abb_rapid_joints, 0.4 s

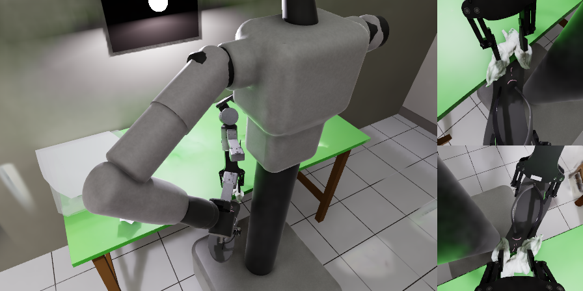R joints 49 10 -105 -84 0 3 61, 89 95 32, -53 21 -82, 38 93 -1, 37. L joints 51 58 51 -110 -18 5 30, -21 183 -18, 34 -28 -90, -64 -77 0, 58. Camera -504 473 837, 67 -36 -65, -47 -88 1
T_ROB_R: MoveAbsJ [48.6,10.1,-104.8,-84.4,-0.5,2.8,60.8], vmax, fine, tool0;
T_ROB_R: g_MoveTo 36.8;
T_ROB_L: MoveAbsJ [51.1,58.4,51.1,-110.4,-18.1,4.7,29.6], vmax, fine, tool0;
T_ROB_L: g_MoveTo 57.6;

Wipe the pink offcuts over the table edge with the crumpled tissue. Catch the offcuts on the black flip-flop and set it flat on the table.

T_ROB_R: MoveAbsJ [49.2,9.2,-106.4,-81.7,0.4,0.0,59.0], vmax, fine, tool0;
T_ROB_R: g_MoveTo 36.5;
T_ROB_L: g_MoveTo 17.2;
